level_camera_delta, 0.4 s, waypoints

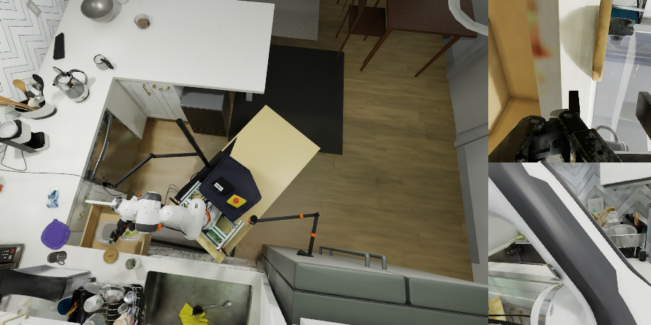R -898 1762 -49, -50 19 -84, -3 -98 -20, 50. Camera 1781, 0 96 28, 100 0 0

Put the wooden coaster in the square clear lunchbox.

R493512447500488498501
